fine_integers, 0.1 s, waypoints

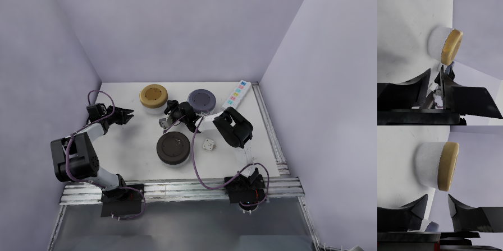R 449 58 101, 62 72 -32, 21 23 95, 57. L 403 277 118, 76 -41 -50, 45 -23 86, 29. Camera -135 6 857, 51 -5 -86, -8 -100 2
44912,5811,10090,8020,21193,15288,5743,40281,27722,11847,18533,11168,6330,2883

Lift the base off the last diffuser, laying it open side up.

45122,6080,13627,7443,20572,15906,5790,40220,27755,11830,18561,11222,6346,2992
